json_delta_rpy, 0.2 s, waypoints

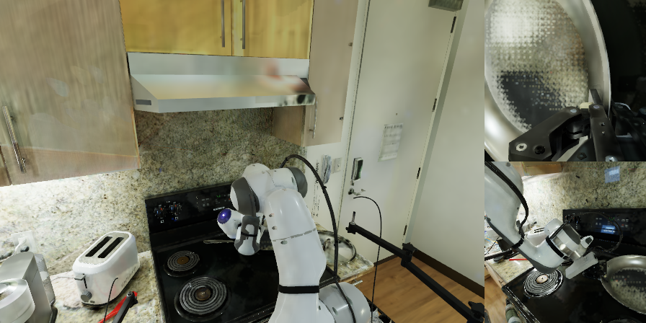R 650 -113 96, 30 -49 -82, -47 67 -58, 7. Camera -326 309 903, 89 -34 -31, -36 -93 0

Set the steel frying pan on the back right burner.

{"arm": {"position": {"x": 1.3, "y": 5.5, "z": -9.2}, "rotation": {"roll": 2.5, "pitch": -0.4, "yaw": -0.4}, "grip": 0.38}}
